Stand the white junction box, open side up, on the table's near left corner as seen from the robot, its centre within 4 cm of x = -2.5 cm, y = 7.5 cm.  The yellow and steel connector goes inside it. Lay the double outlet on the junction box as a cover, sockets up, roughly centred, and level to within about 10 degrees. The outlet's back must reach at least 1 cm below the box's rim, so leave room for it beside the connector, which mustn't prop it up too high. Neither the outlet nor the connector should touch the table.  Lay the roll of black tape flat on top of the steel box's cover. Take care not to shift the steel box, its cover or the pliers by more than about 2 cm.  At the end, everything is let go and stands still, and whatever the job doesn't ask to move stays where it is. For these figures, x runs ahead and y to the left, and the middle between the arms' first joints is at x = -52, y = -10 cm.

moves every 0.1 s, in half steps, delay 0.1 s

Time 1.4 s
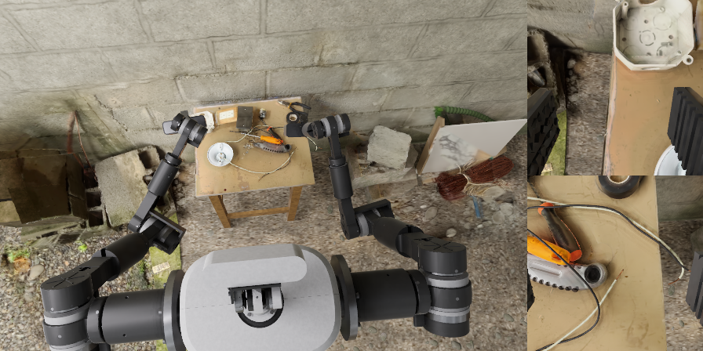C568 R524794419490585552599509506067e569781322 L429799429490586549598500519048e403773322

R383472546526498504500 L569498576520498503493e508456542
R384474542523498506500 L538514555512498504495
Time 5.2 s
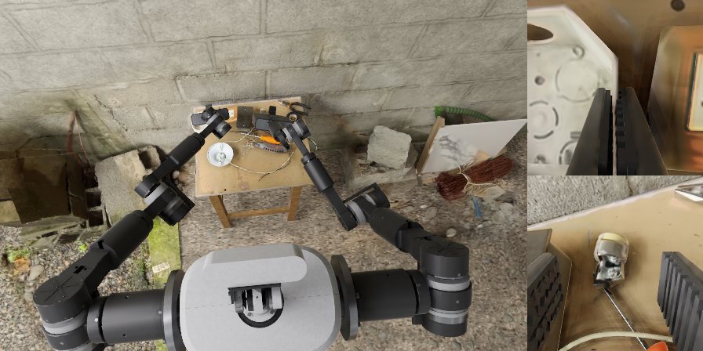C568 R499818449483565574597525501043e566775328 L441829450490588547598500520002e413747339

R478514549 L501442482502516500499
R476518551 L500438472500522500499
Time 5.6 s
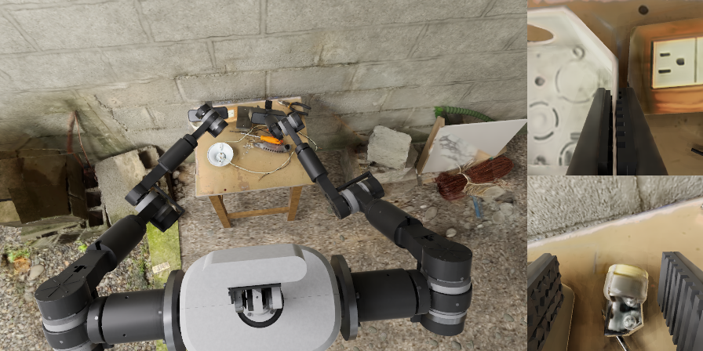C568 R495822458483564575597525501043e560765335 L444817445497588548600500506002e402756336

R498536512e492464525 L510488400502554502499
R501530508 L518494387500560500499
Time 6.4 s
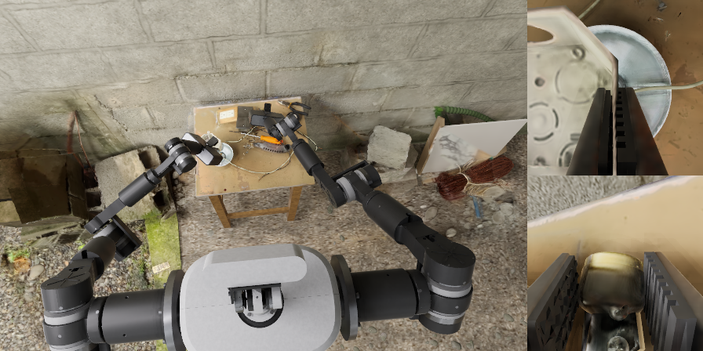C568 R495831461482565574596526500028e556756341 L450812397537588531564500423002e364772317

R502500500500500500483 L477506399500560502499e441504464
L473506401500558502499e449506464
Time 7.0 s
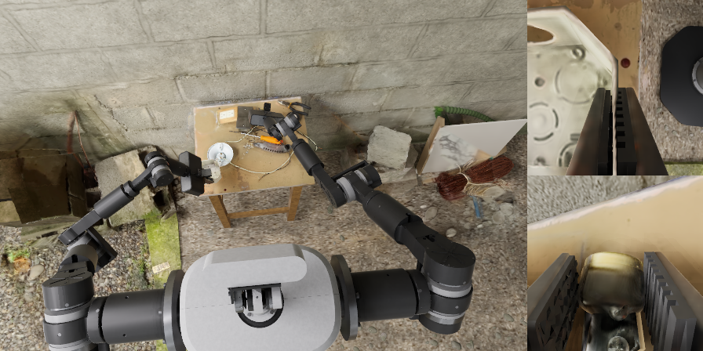C568 R494831461482565574596526500028e556756341 L445817371548588506511501401002e350773309

Re507492507 L496564485500508502499e519536469
R501496504 L505562493
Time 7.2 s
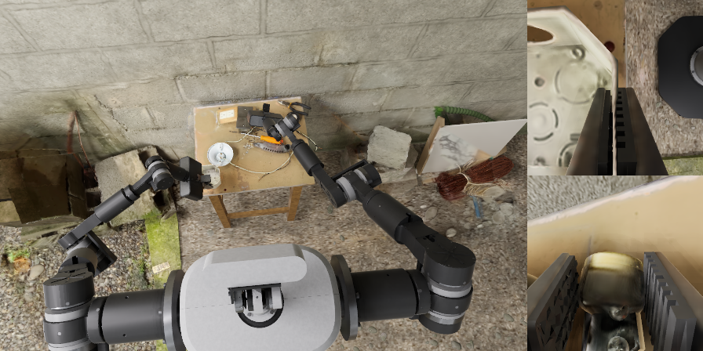C568 R493831460481565574596527501028e556756341 L444822369547588505508501400002e350774306

L504546499
L500532498
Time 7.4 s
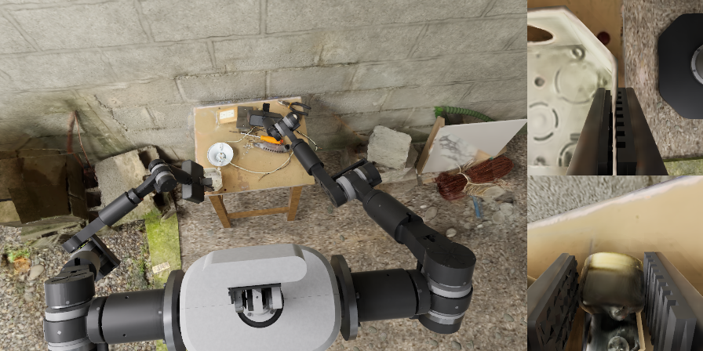C568 R493831460481565574596527501028e556755341 L445828369547588505508501400002e352777304

L500516498498500500521
L500506498500500500521e507508493
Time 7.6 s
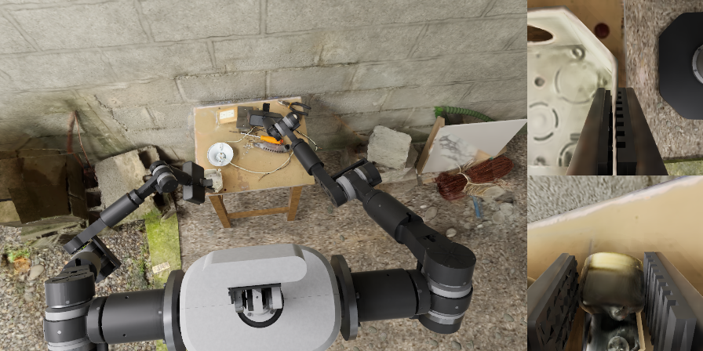C568 R493831460481565574596526501028e556755341 L445831369547588505508501400007e352778303

L500500500500500500510e507508493
hold
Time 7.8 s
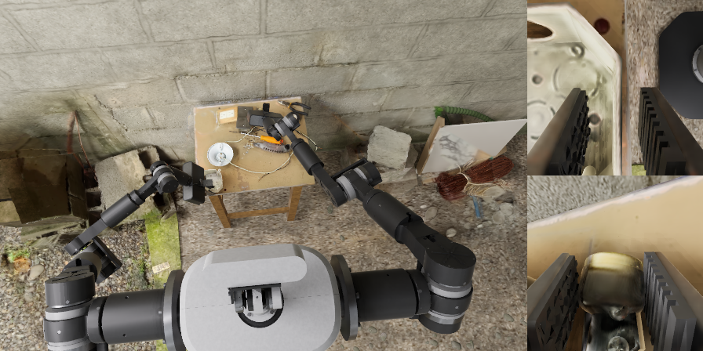C568 R493831460482565574596526501028e556755341 L444831369547588504508501400022e353779303

hold
hold
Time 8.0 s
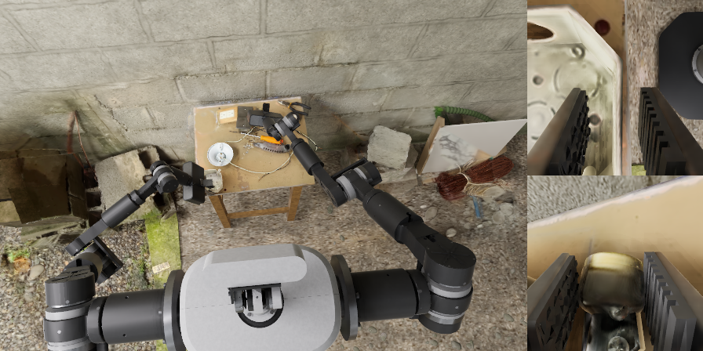C568 R493831460482565574596526501028e556755341 L445831369547588504508501400022e353779303

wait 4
R503478494 L498478500
R507456491 L496456499
R509438483502494498490 L496444512502496498500
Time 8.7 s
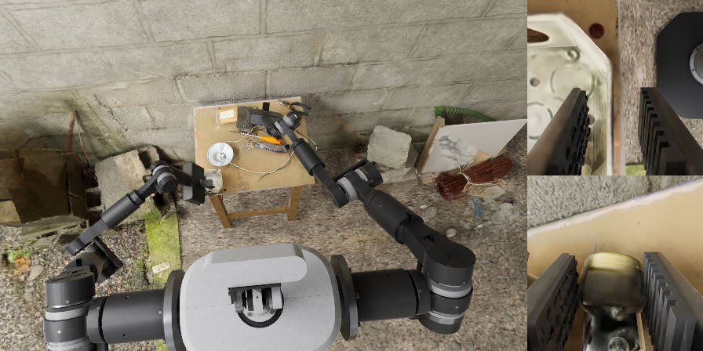C568 R493827460482565574596527500028e558758340 L445829368547588504508500400022e353778303

R506432473502488498490 L497442522502492498500
R492442448503470496490 L500452551505478495509
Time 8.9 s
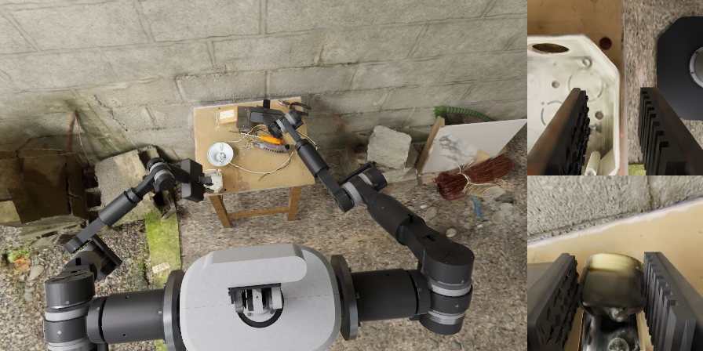C568 R493820458480565573596527503028e564763338 L444823370547588505510501400022e352777305

R481454428503454494490 L504460578507464493509
R479468418505446493490 L507468596507456491513
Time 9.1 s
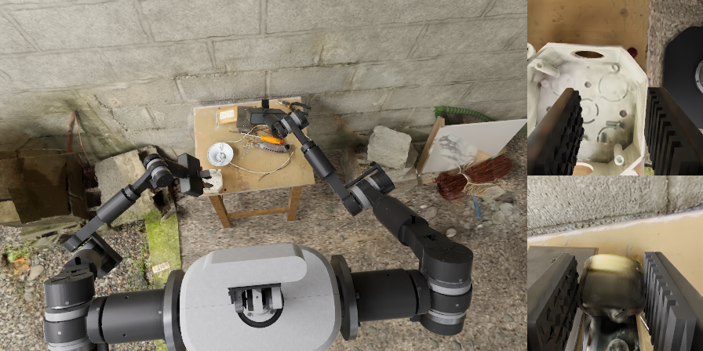C568 R490813449467565569594525522028e574768337 L444817378548587514524502403031e354777306

R477474415506442491490 L511472611508450489510
R475478413504440490490 L512472617508446489513
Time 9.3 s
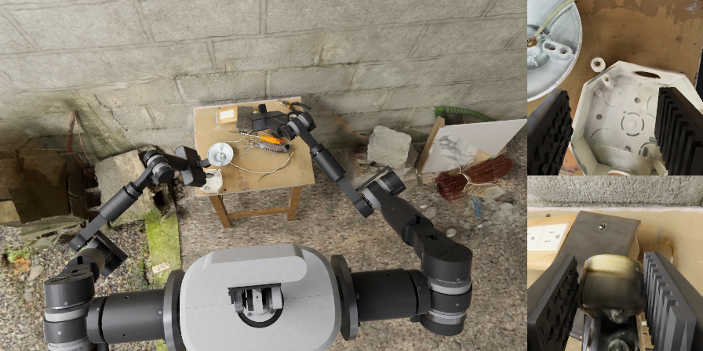C568 R486810439455565561588522542028e583770337 L444814390547584526542504410041e359778307

R473474415504440490490 L514470616510448489509e579520514
R473472417506440491490 L514472616510448487513e587518516
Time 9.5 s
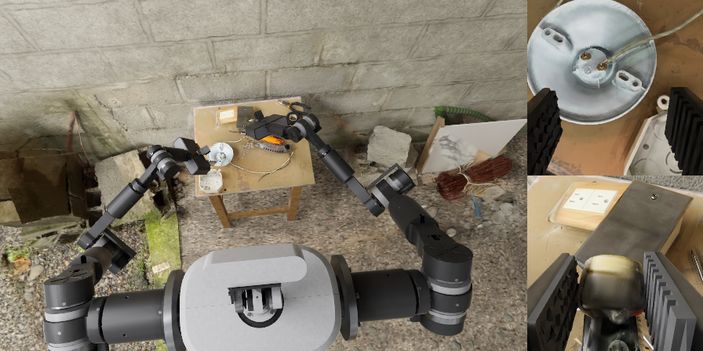C568 R482807429444566550576519562028e590769339 L445811403543582538560506420050e366780309

R471472416505440493490 L516472614508448487510
R469472416503440492490 L516472614508448489513
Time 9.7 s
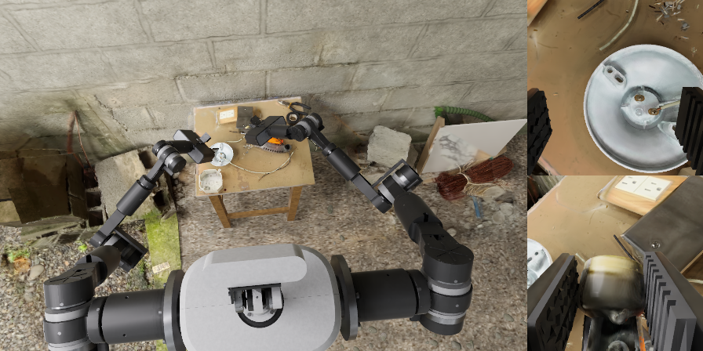C568 R479804420435567537560515578028e593766341 L445809415538578549575505434060e375781311

R467470416503442492490e494482515 L516470616508448487510
R463468413503440492490e478482513 L518476606508452489511
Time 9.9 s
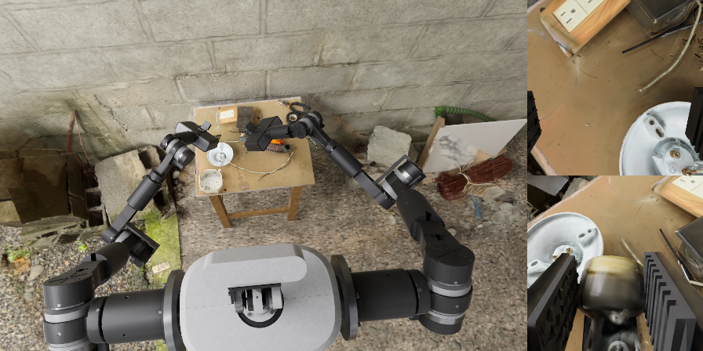C568 R476802413432568526546513588028e594765343 L446807425532576557584504447068e381780313

R459470411503440494490 L517482598507456491508
R453474414503444494490 L516498567505472493505
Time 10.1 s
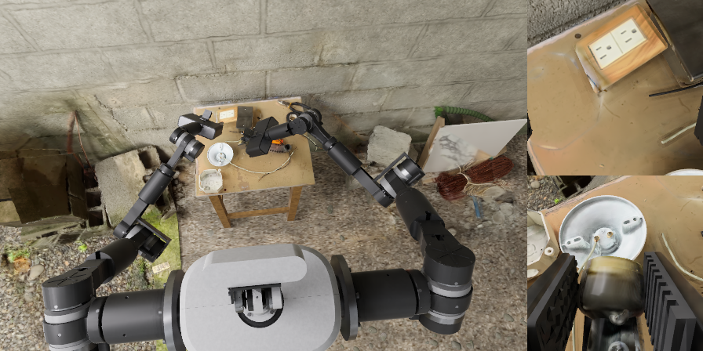C568 R474800404430570511526511596028e592763344 L446805436524573564593502463076e390779317

R449480413503448494490 L513514543503486496500
R446494431503466496490 L506528523500494498500e500486514
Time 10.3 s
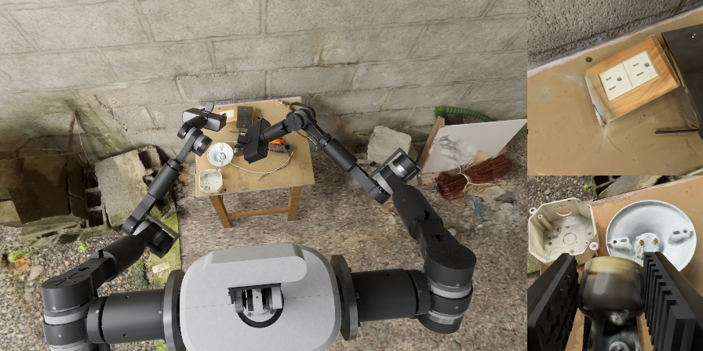C568 R469798394431572497506509599028e588760346 L448805442520571567596501471079e396777319

R447510451500482498490 L506532511e486490510
R455518465500492500490 L497518506
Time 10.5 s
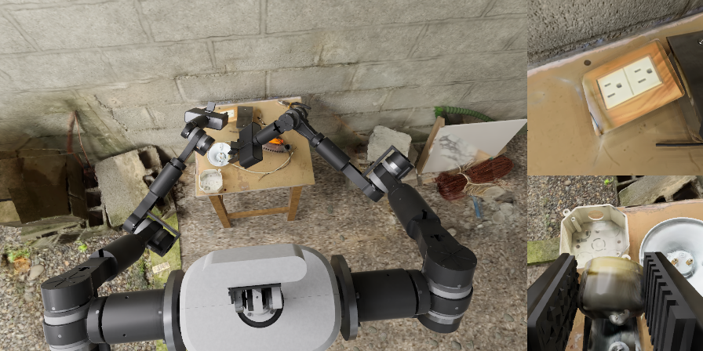C568 R464798388432573491496509600028e583758346 L449808444520571568596500473080e397776320

R462518474 L496506501
R480512485
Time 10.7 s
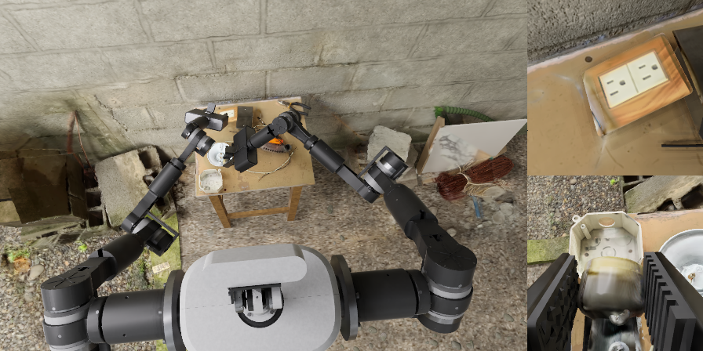C568 R459799385432573489493509599028e580759346 L448809445519571568596500473080e396775320

R493504493
hold
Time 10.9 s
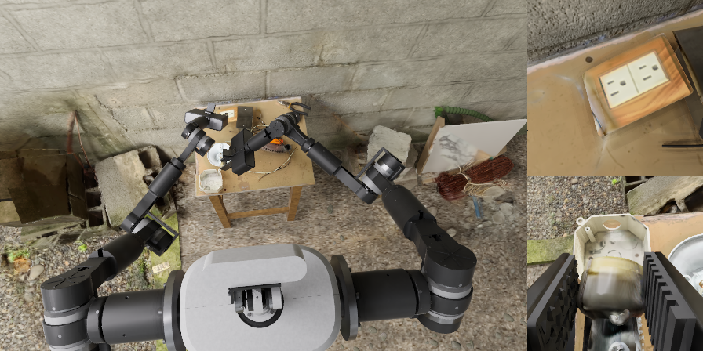C568 R458801383432573489493509599028e579759345 L448809445519571568596500473080e396775320

hold
R483514495 L491512519502496500500
R467530491 L480522535504494499500
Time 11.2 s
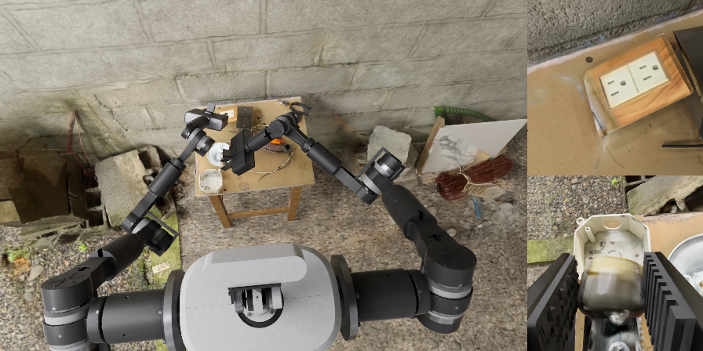C568 R457801384432573489493509599028e578759345 L448810446519571568596500473080e396775321

R443548479500498500490 L471536554506490499500
R425564472 L463542567508488499500
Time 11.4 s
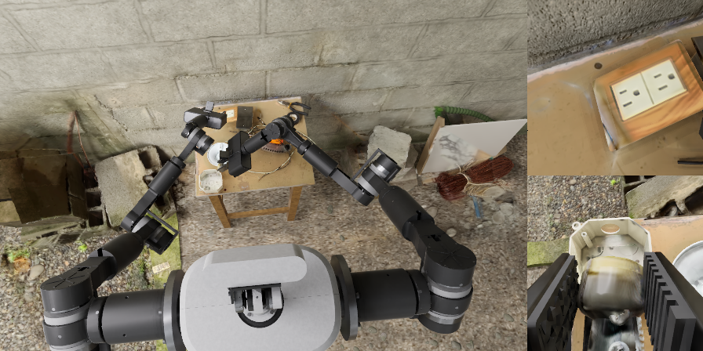C568 R453805383432573489494508599028e574760343 L446813450517569570597500476080e396774322

R431562473 L465544569506488499500e506458537
R445556477498498500490 L462542571506488499500e511446546
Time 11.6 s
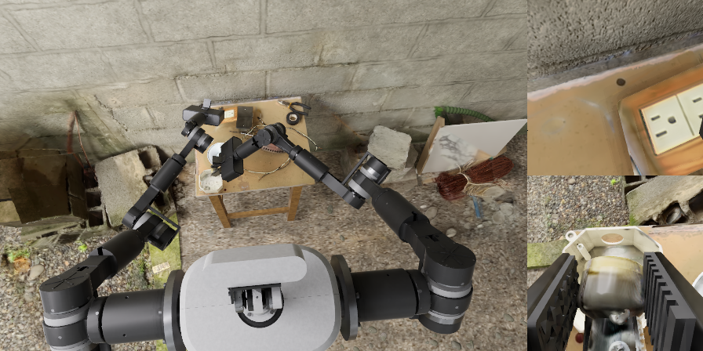C568 R446812381432573489493508599028e567760341 L442818457515567573598500481080e398771325

R464554484 L469536556506492501500
R478552488 L480534537504496501500
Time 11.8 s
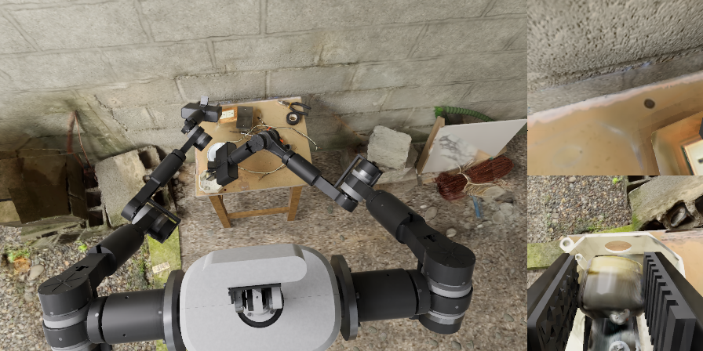C568 R441820379433573489492508599028e561761338 L437823466512565576599500485080e399765330

R487548494 L493536521
R491544494 L498540510
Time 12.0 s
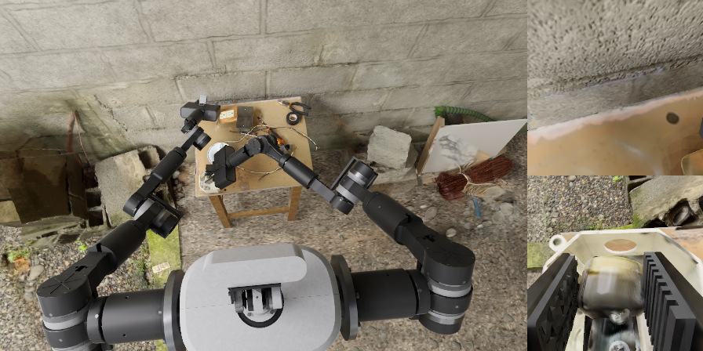C568 R440824378433573489492508599028e559761337 L436826468511564576599500485080e401762332

R494534497 L501528496492500501500
R498524498 L500516486486500502500
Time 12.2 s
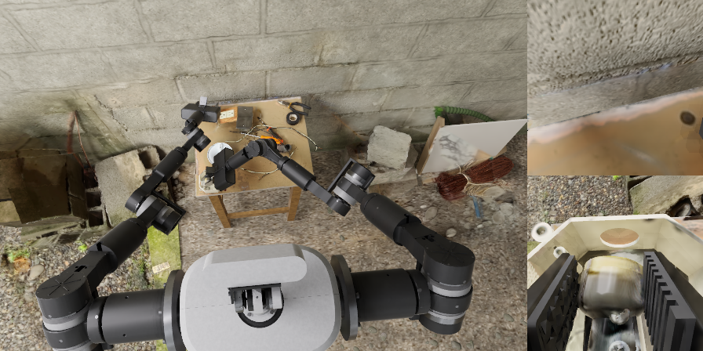C568 R439828378433573489492508599028e557761336 L436830468511565575599500485080e403759333

R500512498498500500514 L500502476477500502500
R500504498498500500505 L498500463467500505500e490466523
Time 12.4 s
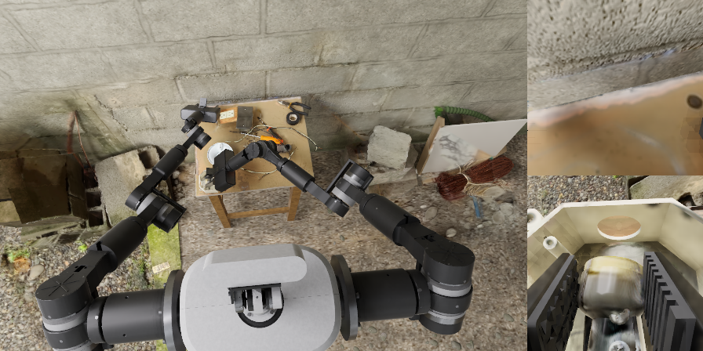C568 R439830378433573488492508599031e556761335 L435832466510570571599500486080e404757335

R498480500 L498494461473500504500e481478515
R498460500 L493492465481500505500
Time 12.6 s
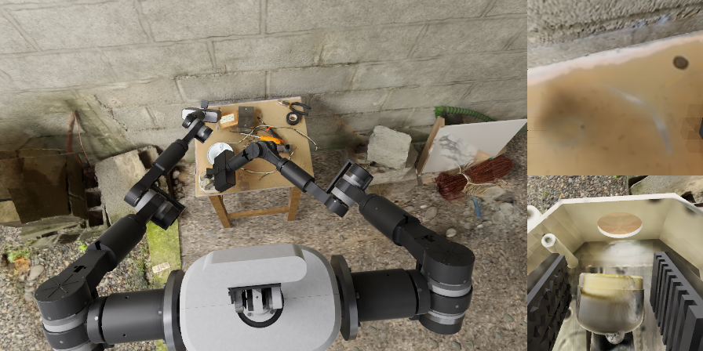C568 R439830378433573488492509599035e555761335 L436832462509578562599499486080e403755336

R502464498506500501516 L496500461489500502500
R507478493510500500516 L502498462
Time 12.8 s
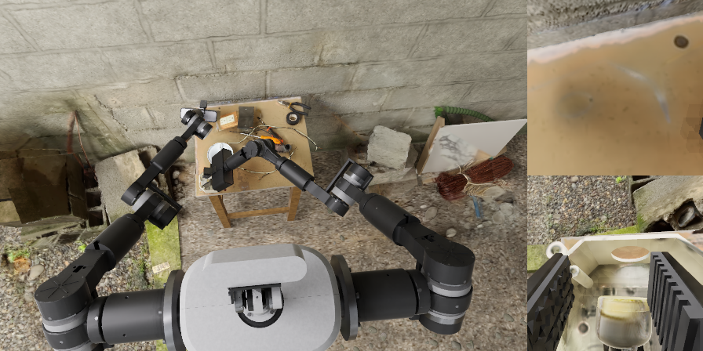C568 R437825377432573488492509599038e556761336 L436831458508582557599500486080e401756336

R512492490510498500523 L498496471
R512498488510498502517 L497488483
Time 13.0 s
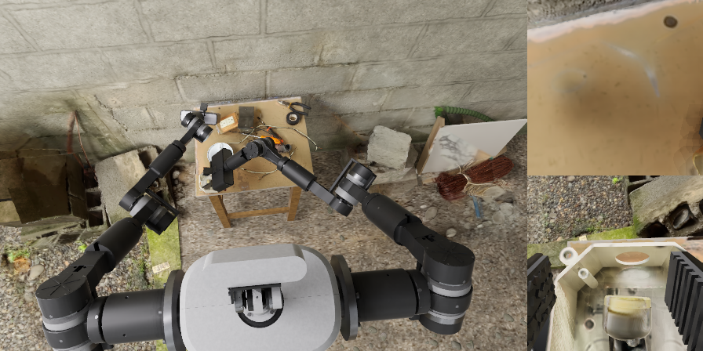C568 R438822376432573491491504600061e560763336 L436830453508582556599500486080e398760333

R509516491508500501511 L501462492500504500500e465498503
R507534493506500499506 L503442496500510500500e458490508
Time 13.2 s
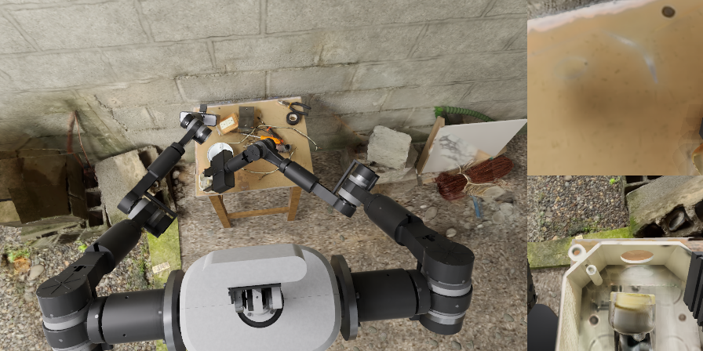C568 R439823375432573493491501600070e562765335 L436828452509583556599500484080e395761333

R505540493 L513438492506532501500
R503540494 L531446483508550499500
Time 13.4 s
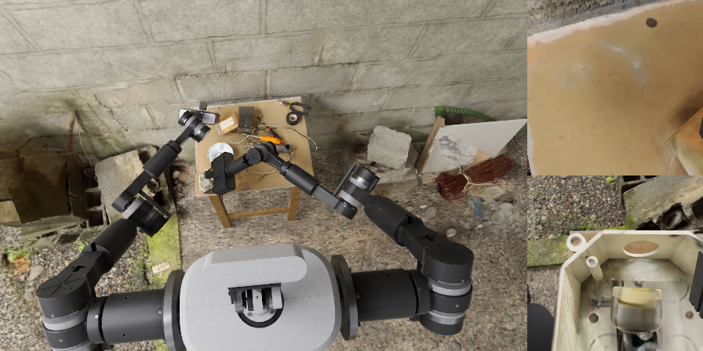C568 R439826374432573494491500600072e563766335 L437822452512582556597501478080e391761333

R502526490498500500478 L535458473508556501500
R503510484498500500478 L535462471508558501500
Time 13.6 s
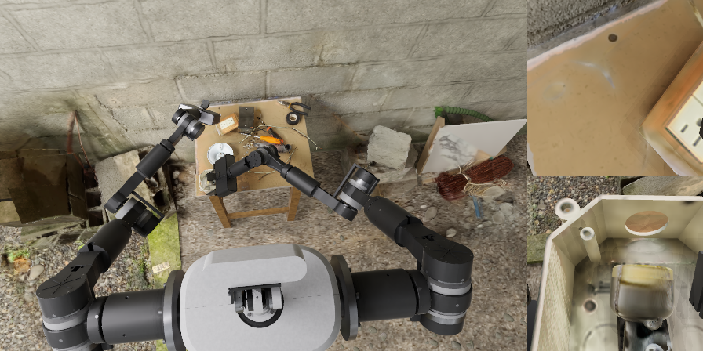C568 R441831374433574494492500600066e563767334 L441817449524581554591502458080e386761333

R503502484500500500474 L537464471508558501500
R503500484500500500481 L536466475508556501500
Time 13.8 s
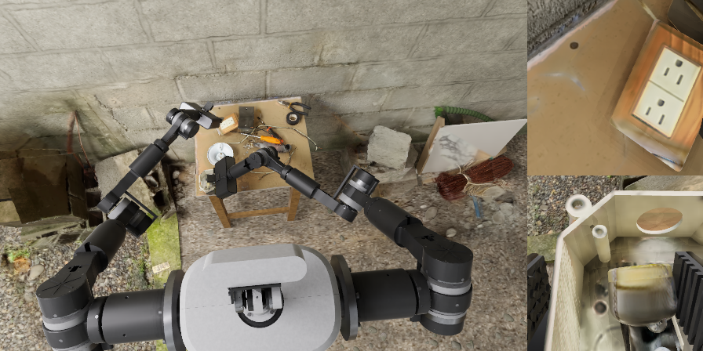C568 R440830372432573494491500600047e563768333 L446814445535579550579503439080e381759333

R501502492500500500485 L529478484506542501500
R502502498500500500490 L522486491506530501500
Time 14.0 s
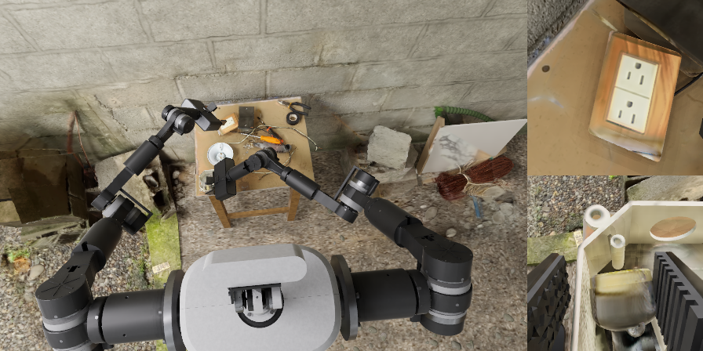C568 R440830371432573494491500600031e563768333 L451810443546578543563506422080e378756335

R502502500500500500495 L515506496502516500500
L509518506
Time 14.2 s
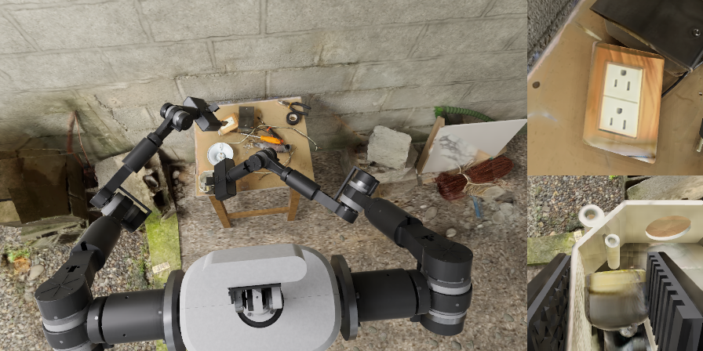C568 R440830371432573494491500600030e564768332 L452810442548578541557507418080e379755335

L506514503
R502500500500500500506 L504504501
